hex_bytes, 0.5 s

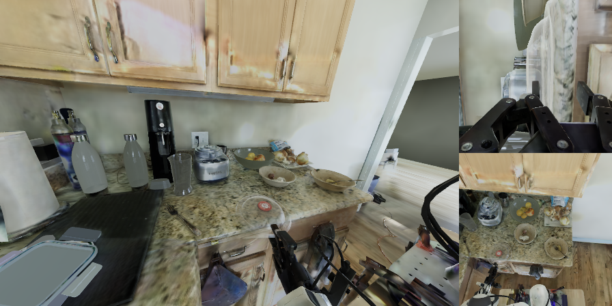R 166 390 331, -12 -1 99, 0 100 1, 46. Camera 392, 1 31 95, 100 -4 0

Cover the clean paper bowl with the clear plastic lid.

80680480580580F7FA793
